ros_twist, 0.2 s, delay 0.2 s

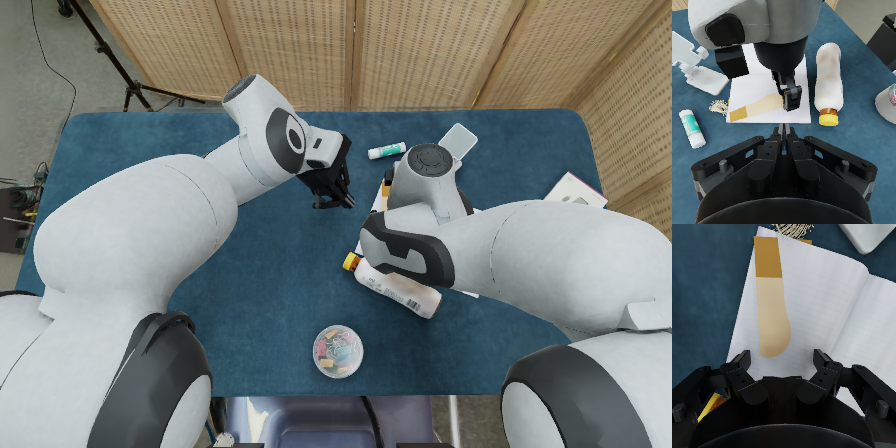R 551 -157 27, 0 0 -100, -4 -100 0, 85. L 591 -38 117, -21 -53 -82, -93 36 0, 1. Camera 245 -13 868, 36 0 -93, 0 -100 0

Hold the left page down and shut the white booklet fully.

right_twist: {linear: {x: 0.002, y: -0.003, z: 0.025}, angular: {x: 0.00, y: 0.00, z: 0.00}}
right_gripper: {position: 0.085}
left_twist: {linear: {x: 0.000, y: 0.000, z: 0.000}, angular: {x: 0.00, y: 0.00, z: 0.00}}
left_gripper: {position: 0.000}
